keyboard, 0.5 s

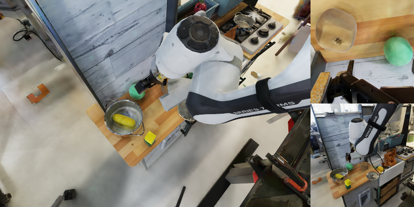R -8 513 337, -25 92 31, -82 -3 -57, 90. Camera 616, 0 90 45, 100 0 0

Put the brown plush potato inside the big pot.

> d38 f17 w29 k2 e11 l2 x1
